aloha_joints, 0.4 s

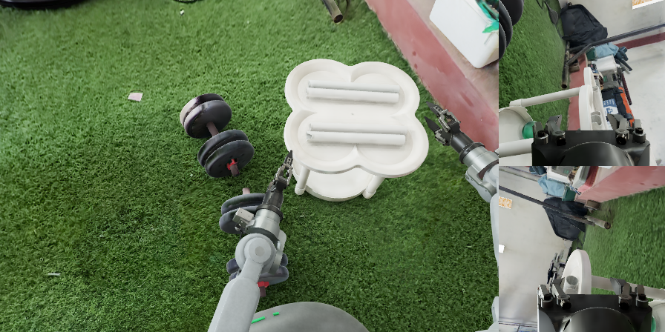R joints -48 45 40 48 101 -39 -19, 613 -621 329, 97 12 -22, -18 -27 -94, 70. L joints 55 -91 3 -85 -79 0 -10, 561 -159 333, 83 -53 -18, 4 -27 96, 69. Camera 131 61 1245, 43 -11 -90, -25 -97 0
[0.958, -1.587, 0.060, -1.491, -1.379, 0.005, -0.168, 0.72, -0.845, 0.784, 0.691, 0.845, 1.762, -0.676, -0.327, 0.73]

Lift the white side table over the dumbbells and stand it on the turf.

[0.753, -1.597, 0.177, -1.273, -1.510, -0.092, -0.135, 0.59, -0.575, 0.807, 0.463, 0.592, 1.728, -0.638, -0.404, 0.58]
